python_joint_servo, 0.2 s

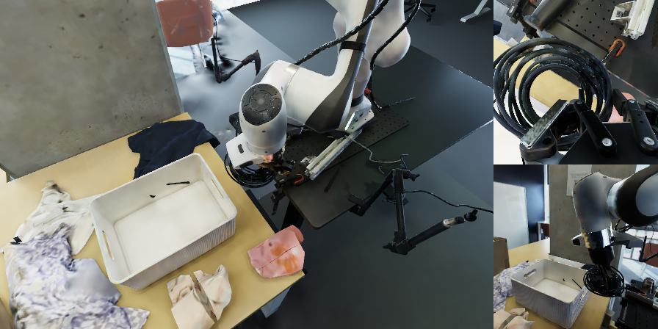R joints -5 9 28 -133 -12 123 -5, 405 144 268, -25 -21 -95, -58 81 -2, 43. Camera 669 495 868, -28 -53 -80, -88 47 0
arm.servo_j([-0.093, 0.161, 0.483, -2.329, -0.203, 2.146, -0.096])
arm.gripper.move(0.043)

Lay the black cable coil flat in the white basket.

arm.servo_j([-0.102, 0.309, 0.430, -2.157, -0.222, 2.084, -0.041])
arm.gripper.move(0.003)
